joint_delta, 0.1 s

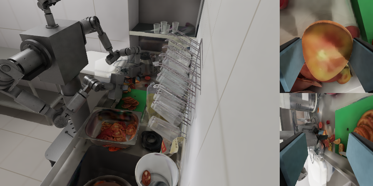R joints 129 -102 40 89 39 -63 -110, 391 55 222, 24 83 -51, -1 -52 -85, 46. L joints -108 -82 118 -104 -24 114 -9, 372 357 58, -3 -9 -99, -45 -89 10, 53. Camera 726 -793 888, -21 75 -63, 96 27 0

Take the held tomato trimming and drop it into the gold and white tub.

R500500500500500500500501 L441493566507437438578489
